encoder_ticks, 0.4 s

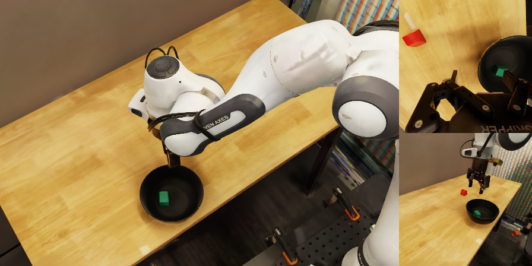R joints 10 20 19 -120 -10 141 -41, 515 286 122, 2 1 -100, -98 22 -2, 83. Camera -84 556 1181, 48 -29 -83, -52 -86 0
2163,2278,2267,683,1931,3647,1578,83

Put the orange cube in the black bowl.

2112,2367,2261,815,1917,3585,1405,82
